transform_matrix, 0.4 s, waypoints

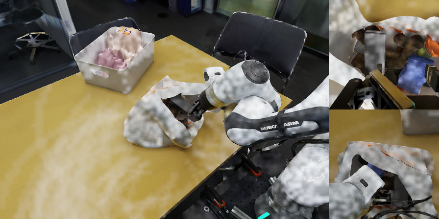R 407 81 149, 54 3 -84, -43 87 -24, 67. Camera -21 495 746, 59 -38 -71, -55 -84 0
matrix: -0.726 -0.426 0.540 0.407 -0.490 0.871 0.028 0.081 -0.482 -0.245 -0.841 0.149; gripper: 0.067

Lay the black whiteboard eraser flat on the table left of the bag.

matrix: -0.702 -0.383 0.600 0.446 -0.468 0.884 0.016 0.066 -0.537 -0.269 -0.800 0.099
